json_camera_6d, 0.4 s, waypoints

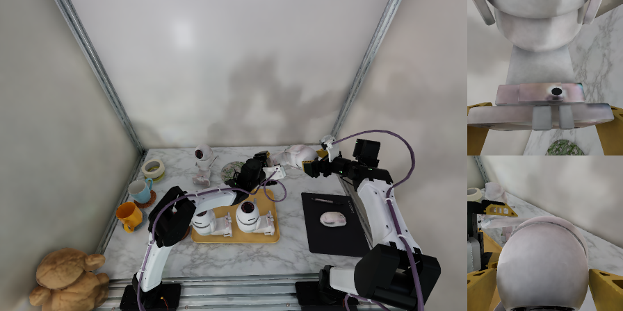R 292 10 726, -55 -23 80, 79 -47 40, 80. L 165 38 836, 63 -39 67, 36 91 19, 88. Camera 841, -2 -69 -72
{"right": {"position": [0.292, 0.010, 0.726], "rotation": [-0.289, -0.850, -0.440, 0.786, -0.473, 0.398], "gripper": 0.080}, "left": {"position": [0.165, 0.038, 0.836], "rotation": [0.685, -0.123, -0.719, 0.361, 0.913, 0.188], "gripper": 0.088}}

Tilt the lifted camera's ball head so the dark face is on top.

{"right": {"position": [0.290, 0.009, 0.722], "rotation": [-0.388, -0.917, -0.089, 0.870, -0.397, 0.292], "gripper": 0.038}, "left": {"position": [0.166, 0.039, 0.837], "rotation": [0.690, -0.109, -0.715, 0.349, 0.916, 0.197], "gripper": 0.047}}
